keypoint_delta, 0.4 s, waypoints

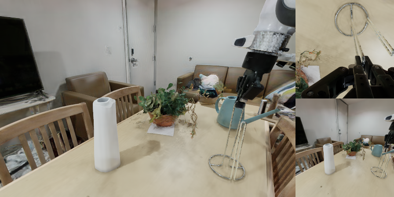R 306 189 442, -16 99 4, -25 -1 -97, 6. Camera 458, 0 35 94, 100 0 0

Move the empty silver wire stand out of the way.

R500497501499500494502500505
